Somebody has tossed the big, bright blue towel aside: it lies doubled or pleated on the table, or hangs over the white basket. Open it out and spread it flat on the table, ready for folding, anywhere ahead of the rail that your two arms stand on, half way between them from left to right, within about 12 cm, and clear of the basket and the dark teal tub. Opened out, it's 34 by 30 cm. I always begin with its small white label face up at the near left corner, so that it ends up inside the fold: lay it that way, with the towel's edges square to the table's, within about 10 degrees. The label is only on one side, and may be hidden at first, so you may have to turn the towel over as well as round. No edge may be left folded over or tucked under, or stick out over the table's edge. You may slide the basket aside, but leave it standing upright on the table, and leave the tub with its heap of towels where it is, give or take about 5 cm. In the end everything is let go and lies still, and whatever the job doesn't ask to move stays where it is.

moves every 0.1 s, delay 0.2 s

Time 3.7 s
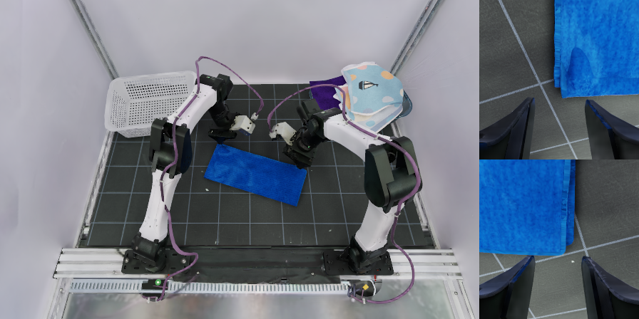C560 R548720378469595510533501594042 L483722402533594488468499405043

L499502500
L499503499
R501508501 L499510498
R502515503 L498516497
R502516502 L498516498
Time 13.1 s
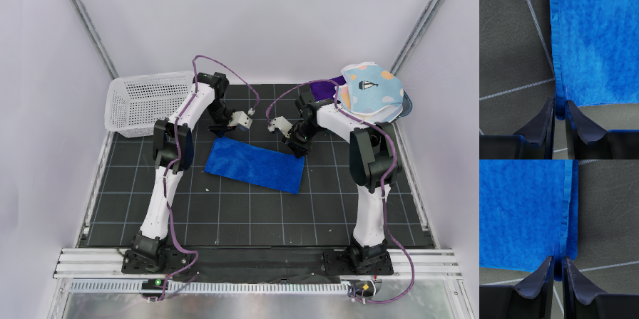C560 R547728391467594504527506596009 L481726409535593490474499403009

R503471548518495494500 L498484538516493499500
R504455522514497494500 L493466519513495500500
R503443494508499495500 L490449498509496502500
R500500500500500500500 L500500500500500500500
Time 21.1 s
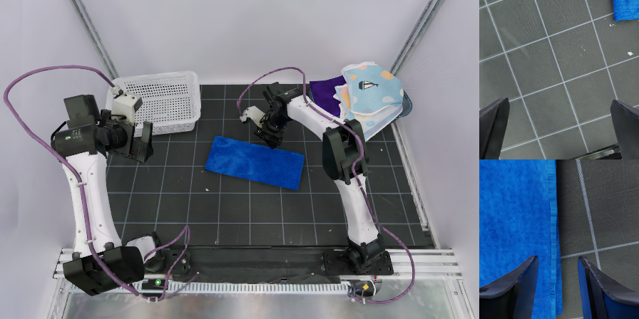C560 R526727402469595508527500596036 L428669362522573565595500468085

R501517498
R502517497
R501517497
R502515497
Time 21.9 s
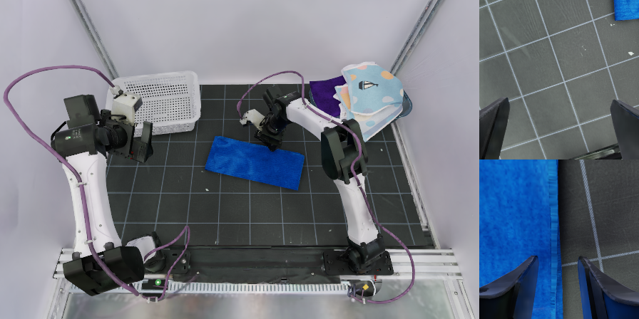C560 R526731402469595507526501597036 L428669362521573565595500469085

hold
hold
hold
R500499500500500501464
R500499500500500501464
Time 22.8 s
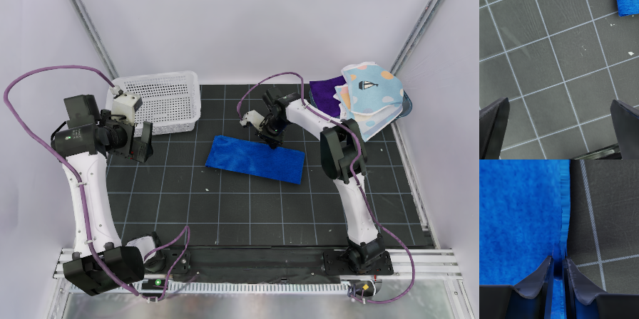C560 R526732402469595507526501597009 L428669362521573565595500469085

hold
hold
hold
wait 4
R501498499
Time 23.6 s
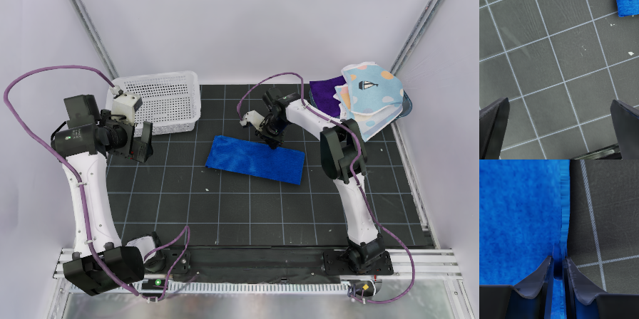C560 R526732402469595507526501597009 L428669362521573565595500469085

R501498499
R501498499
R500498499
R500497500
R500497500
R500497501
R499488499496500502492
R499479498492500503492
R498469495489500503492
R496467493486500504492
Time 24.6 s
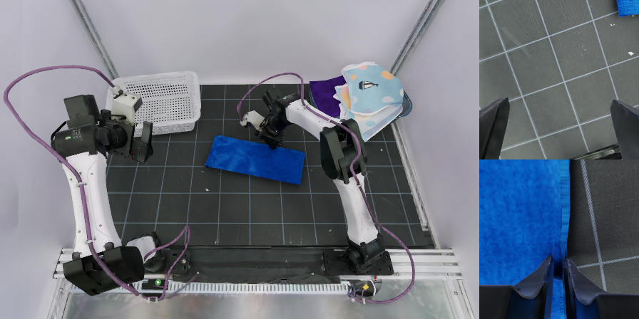C560 R526731402469595507525501597009 L428669362521573565595500469085

R499485491487500503492
R501501489488500501492
R503511489491500500492
R501511494494500500492
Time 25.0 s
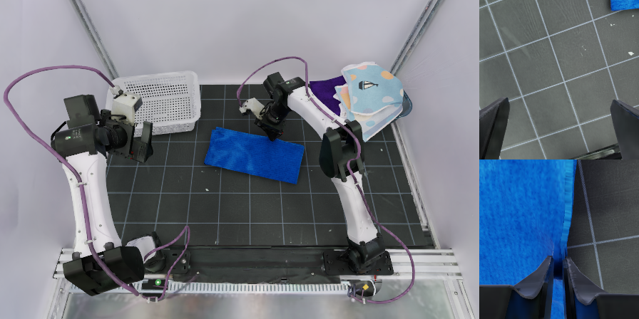C560 R524719403465594503525507597009 L428669362521573565595500469085

R499510498496500500492
R499510499496500500492
R500509500497500500492
R500506501
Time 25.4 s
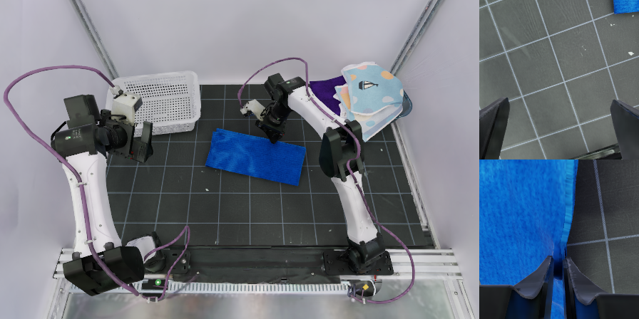C560 R525720400466594497525512596009 L428669362521573565595500469085

hold
hold
hold
hold
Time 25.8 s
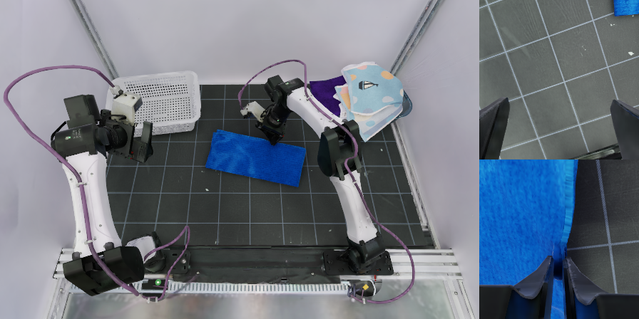C560 R525722400466594495526515596009 L428669362521573565595500469085

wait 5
R497484493
R495469486
R494456478502500500492
R492444471504500500492
R490435466506500500492
R491435462506500500492
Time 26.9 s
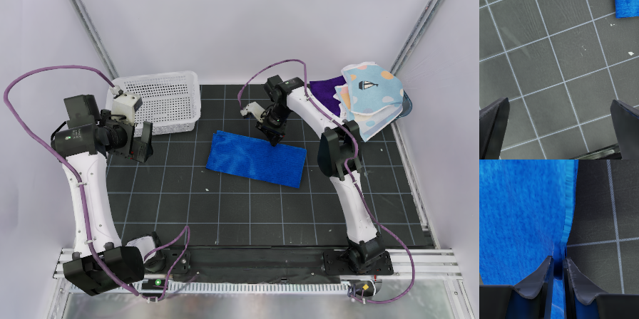C560 R525720397466594493526516595009 L428669362521573565595500469086

R492446454506502499492
R493458448505503497492
R493467441506503496492
R488467442509503497492
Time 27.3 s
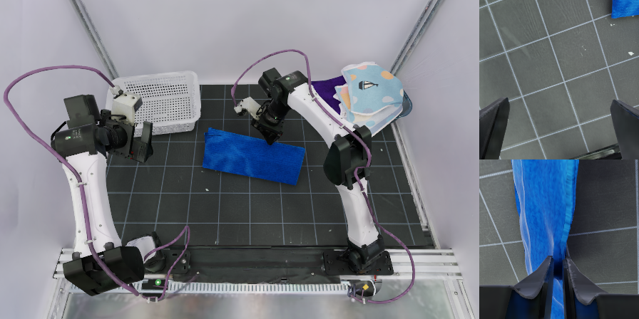C560 R520702385465593495523513596009 L428669362521573565595500469086

R487478441509504499492
R486487444510505500492
R485498446510506501492
R483504449510506501492
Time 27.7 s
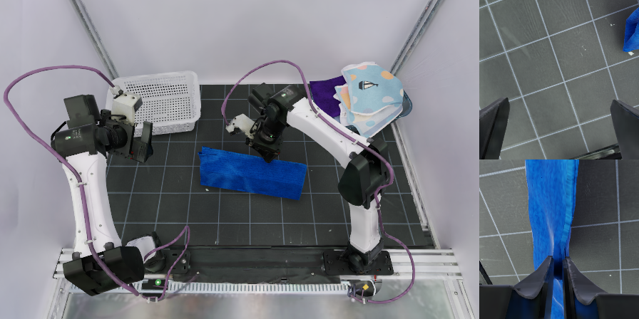C560 R516695363469595495521512597009 L428669362521573565595500469086

R482511456510506502492
R483515463511507503492
R485521470511507503492
R485524474511507504492
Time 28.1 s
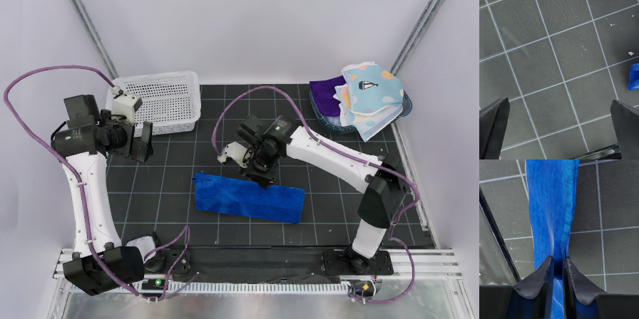C560 R512698343473596496520509598009 L428669362521573565595500469086

R484526479510507505492
R485528482509506505492
R485528486508506506492
R486528488508505506492
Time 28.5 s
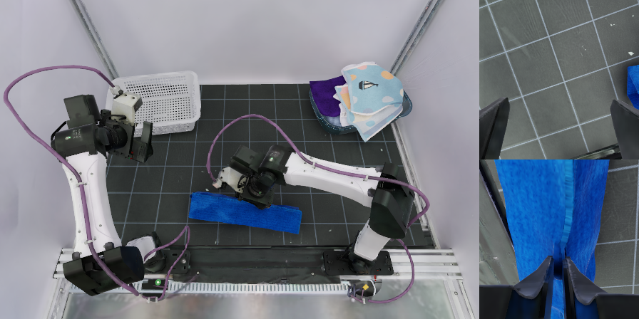C560 R510707331475597500521505598009 L428669362521573565595500469086

R486532491507505507492
R486535493507504507492
R487540495507504507492
R486544496507504506492
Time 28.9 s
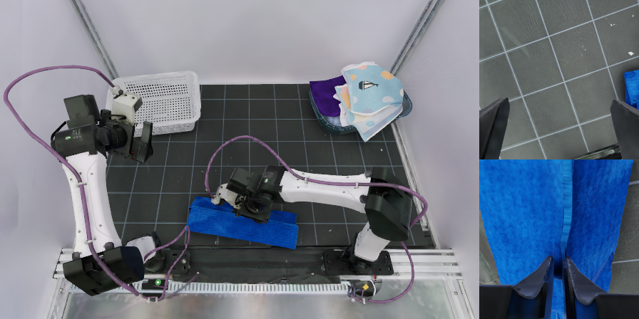C560 R508718324475597501522504597009 L428669362521573565595500469086

R487534500506503505492
R488522504506503505492
R489509507505503505492
R491504507505503505492
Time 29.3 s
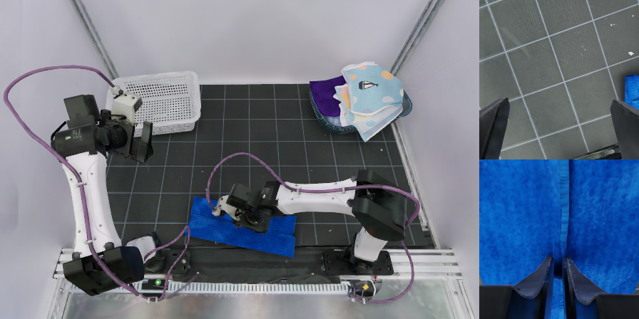C560 R508728320474597502523504597009 L428669362521573565595500469086

R494504507505503504492
R495504506505503503492
R496503506505503503492
R497501505504502502492
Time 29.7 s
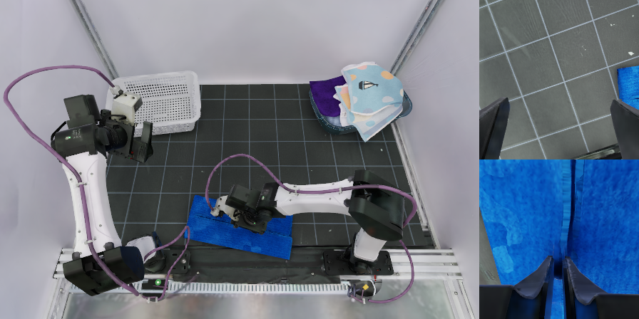C560 R506729321472596504523503597009 L428669362521573565595500469086

R498500504503501502492
R499499503
R500499502
R500498501
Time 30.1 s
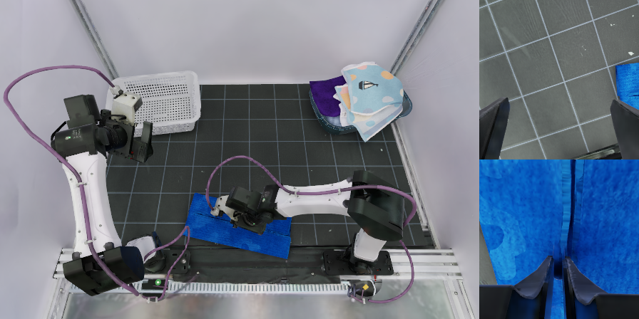C560 R505730322470595507525501597009 L428669362521573565595500469086

R500498500
R501498500
R501498500
R501498500
R501498500
R500498500
R500498500
R500498500
R503498509
R505498518
R508499530
R510499538
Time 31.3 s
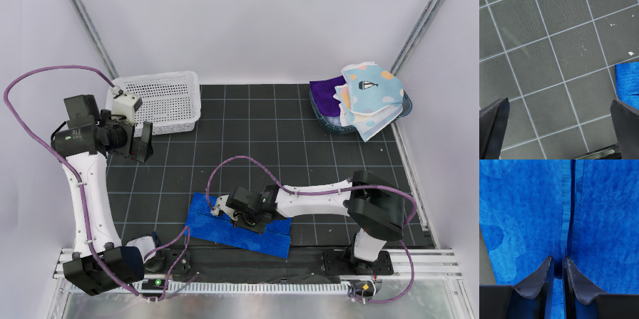C560 R505730323470595508525500597009 L428669362521573565595500469086

R510499542
R507499543499497500492
R505499544498496500492
R506502544498496499492
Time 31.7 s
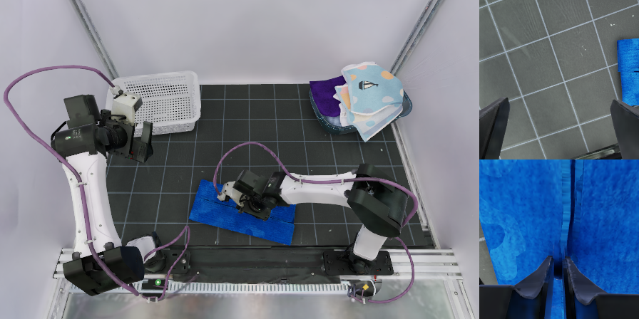C560 R510730335470595511529498596009 L428669362521573565595500469086

R508506545497495498492
R510507546496495498492
R510506548496495498492
R510505548496495499492
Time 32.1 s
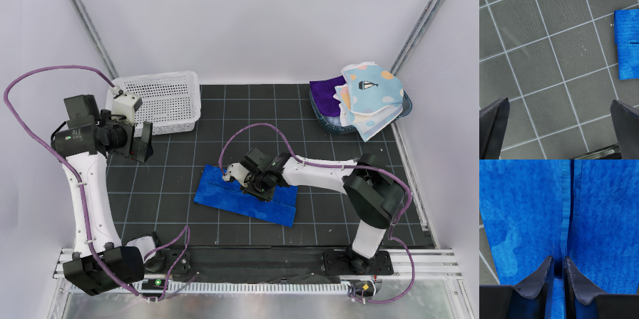C560 R513728350469594512530497595009 L428669362521573565595500469086

R508503540494495500492
R506501532491494501492
R500487508489494501492
R496474487487495502492
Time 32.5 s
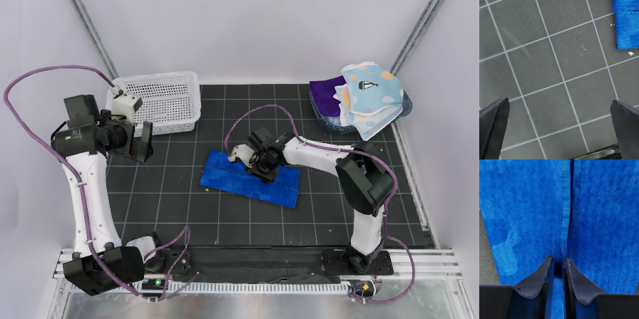C560 R517728366469594512530497595009 L428669362521573565595500469086

R495478478488495501492
R495486479490496501492
R496491484493497501492
R496493488495498502492
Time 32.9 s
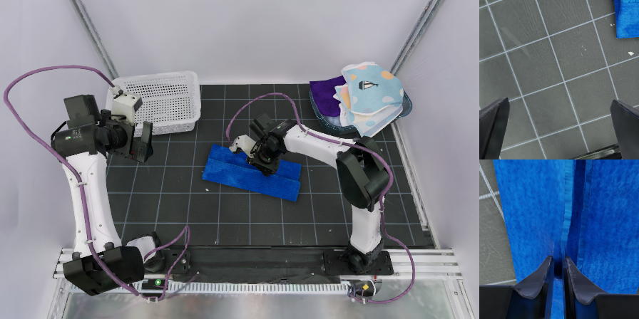C560 R517723368469595506528504596009 L428669362521573565595500469086

R495493491496498502492
R494493492496498502492
R495494493497498502492
R495495495498499502492
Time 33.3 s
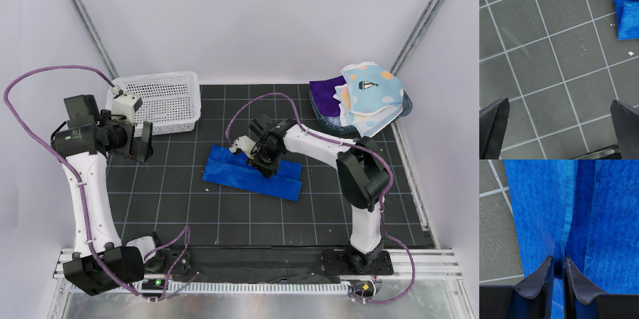C560 R517723367469595503528506596009 L428669362521573565595500469086

R497498497
R497499500
R497500501
R498500501
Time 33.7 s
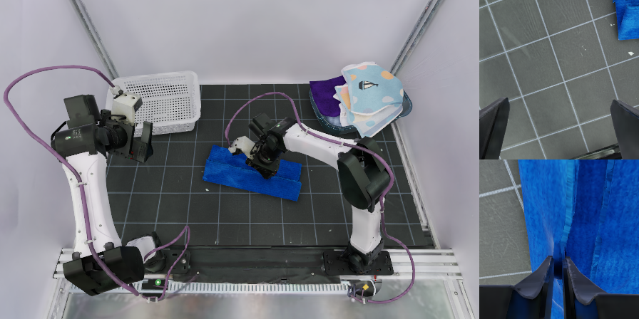C560 R517721365468595500527509596009 L428669362521573565595500469086

hold
R498500501
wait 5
R495489487
R492478472
R490480461502500500492
R493488456
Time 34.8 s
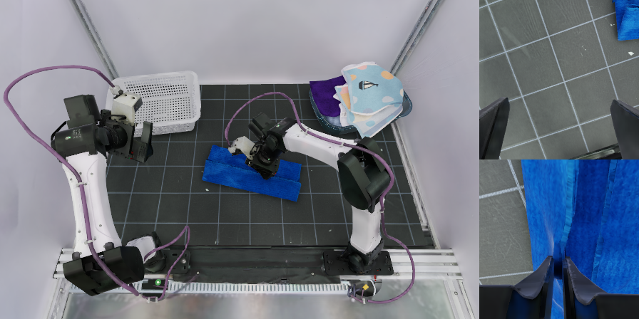C560 R515720363467595499526509596009 L428669362521573565595500469086

R501504458502502496492
R504517464503504494492
R504526472504505493492
R503527476506506495492
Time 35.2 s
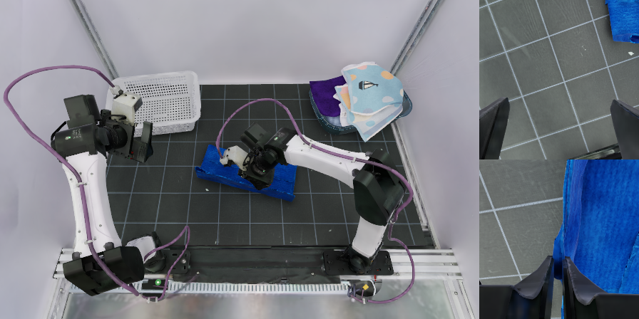C560 R509713349464593499521509597009 L428669362521573565595500469086

R502529481507506496492
R502532482508506496492
R501535484507506497492
R500539485506505497492
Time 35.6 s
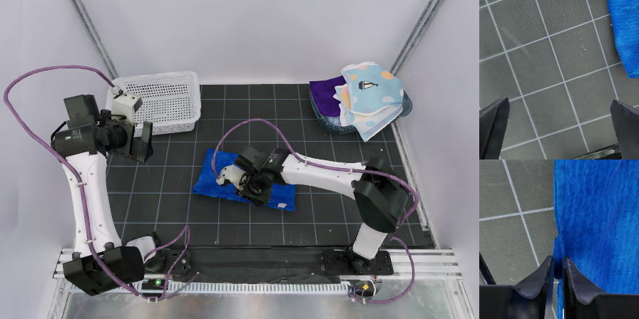C560 R508720338467594501521506598009 L428669362521573565595500469086

R502531494505505498514
R504521502504505498507
R505515507504505498506
R509515507503505496500
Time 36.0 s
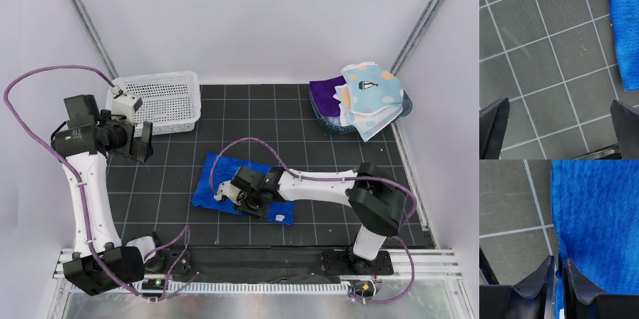C560 R507727332468595503521504598009 L428669362521573565595500469086

R511515506503504495500
R513516505502504494500
R512514504502503495500
R509511504501502496514
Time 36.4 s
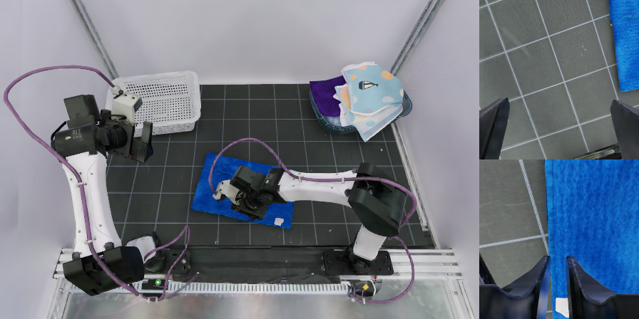C560 R505727332465594506523503597016 L428669362521573565595500469086

R505508503501501497514
R502504502500501498511
hold
hold
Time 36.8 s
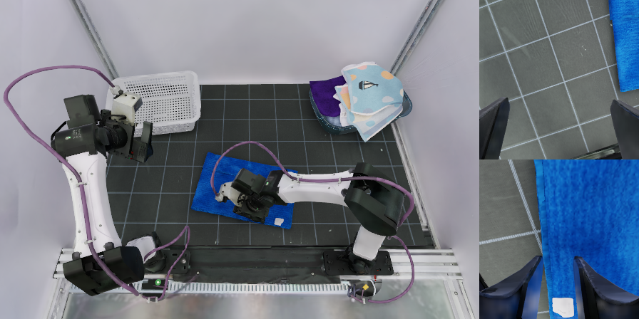C560 R508730333469595508525500597029 L428669362521573565595500469086

R499498500
R499498500
R499498500
R499498500
R499498500
R499498500
R499498500
R499498500
R499498500
R499498501
R499498501
hold
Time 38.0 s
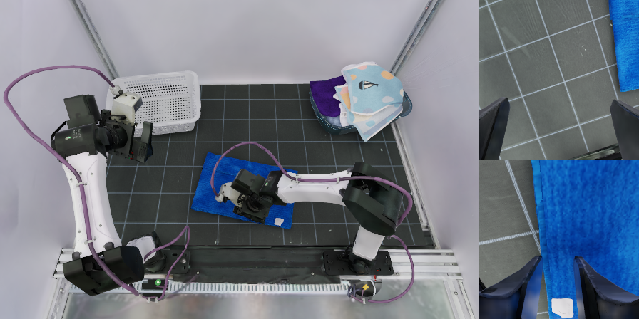C560 R508731333470595508525500597029 L428669362521573565595500469086

hold
hold
R500480502500500500513
R500460504500500501513
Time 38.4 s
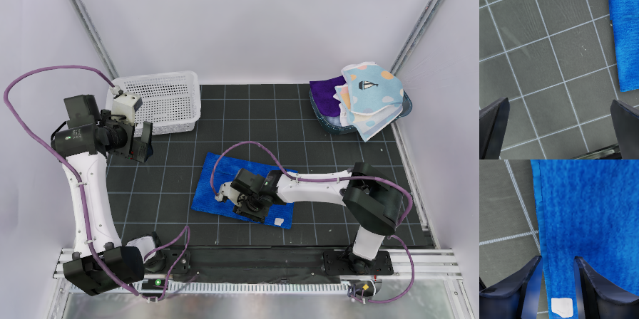C560 R508731333470595508525500597029 L428669362521573565595500469086

R503458518501499501509
R509464530
R514478527
R516488529499497499500
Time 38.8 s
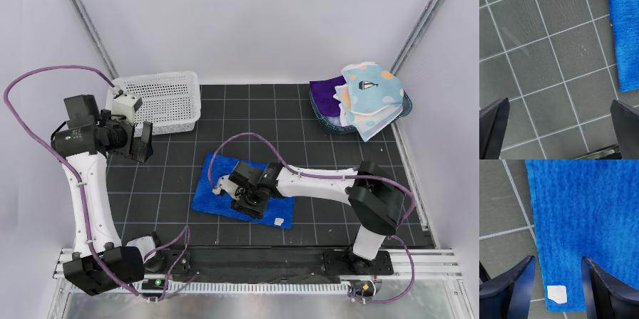C560 R507723337470595509527500596042 L428669362521573565595500469086

R513492528498495500500
R510492531498494501500
R510499536498495500500
R511505534498494499500
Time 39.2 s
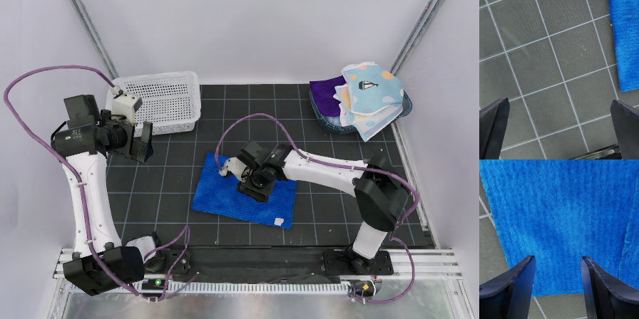C560 R511718348470595511530498595042 L428669362521573565595500469086

R508508529498494499500
R504506517498493500500
R502505513498494501500
R501504511498494501500
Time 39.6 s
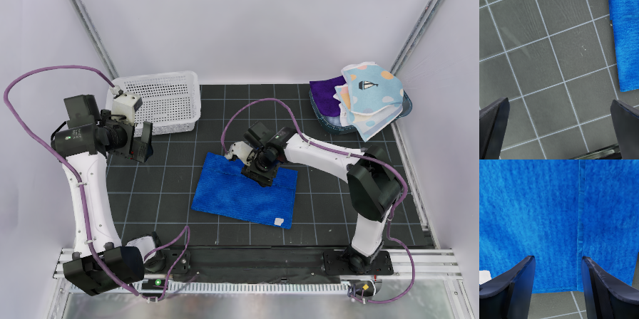C560 R515718361471595511531498595042 L428669362521573565595500469086

R500504512498495502500
R502505512498496501500
R501505509498496501500
R499504506498495501500
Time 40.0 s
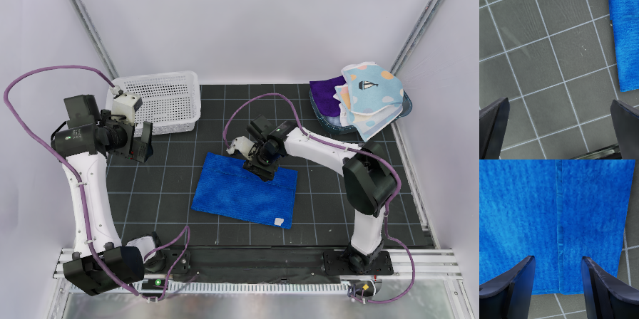C560 R517719366471595510529499596042 L428669362521573565595500469086

R498503505498495502500
R499503505498496502500
R499503505498496501500
R499503503498497501500
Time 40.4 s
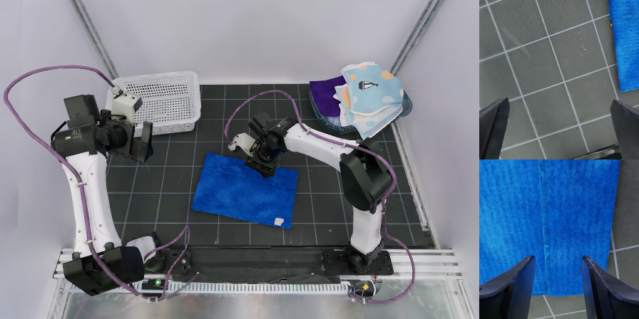C560 R518720370471595510528499596042 L428669362521573565595500469086

R498503500498496501500
R498503497498497501500
R497503496498497501500
R497503496498497502500
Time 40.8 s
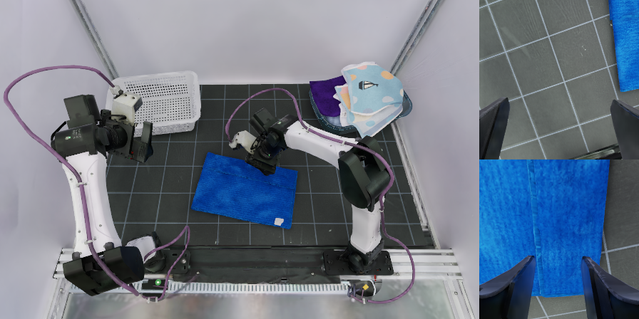C560 R518720372471595510528499596042 L428669362521573565595500469086

R497503496498497502500
R497502497498497501500
R499502498
R500502499
hold
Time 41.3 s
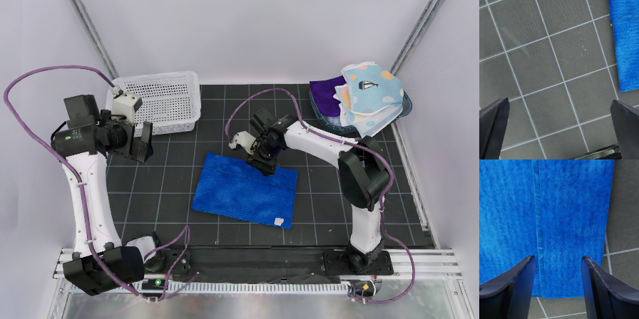C560 R517720371470595508526500597042 L428669362521573565595500469086

hold
hold
hold
R499508496
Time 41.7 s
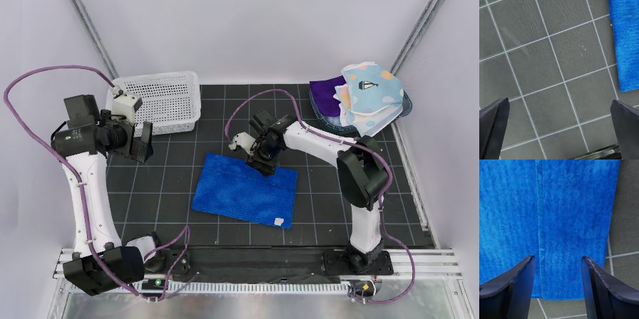C560 R517721371470595507525501597042 L428669362521573565595500469086

R498515493
R497517492501500500500
R498522490501500500494
R497521491501499500494
R496519492
R495517494
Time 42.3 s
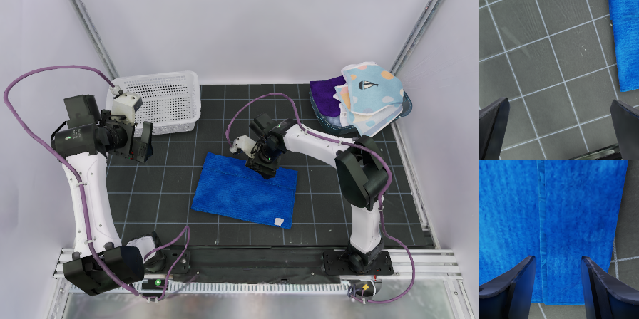C560 R518725369470595506525502597039 L428669362521573565595500469086

R496514495
R497514495
R499516495
R499518495
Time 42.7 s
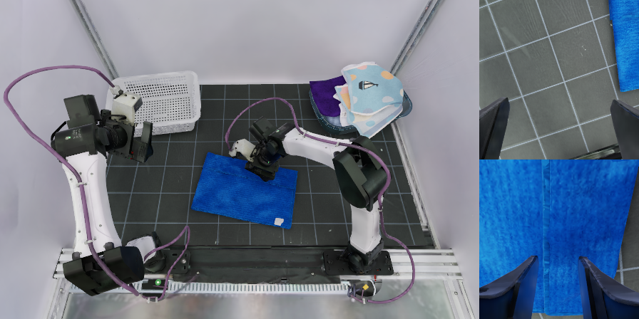C560 R517727369469595507524501597036 L428669362521573565595500469086

R500519494
R500516494
R500513494
R499510495
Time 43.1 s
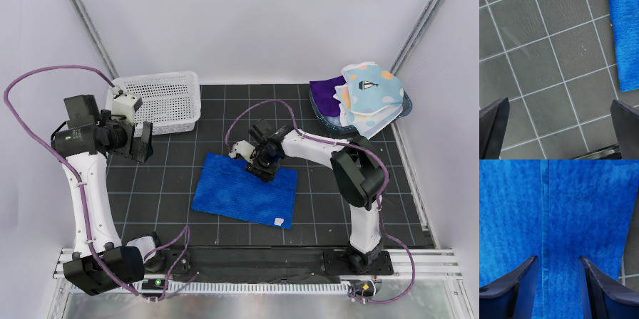C560 R517730369469595507524501597036 L428669362521573565595500469086

R499509495
R500509494
R500509494
R501508495
